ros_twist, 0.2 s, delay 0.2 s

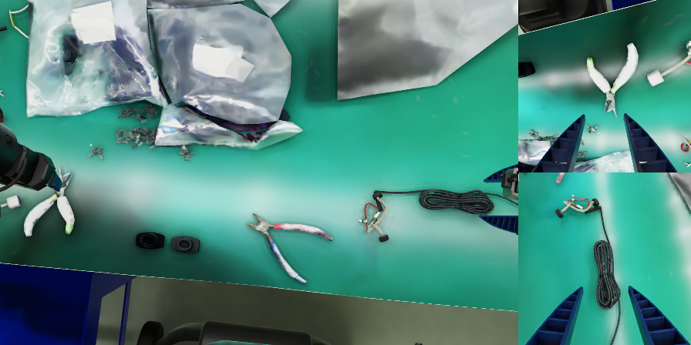R 341 -383 85, 4 52 -86, 100 -9 0, 59. L 297 374 90, -11 -14 -98, 12 98 -15, 49. Camera 181 -5 1040, 17 2 -98, 10 -100 0

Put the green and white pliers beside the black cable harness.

finished: true
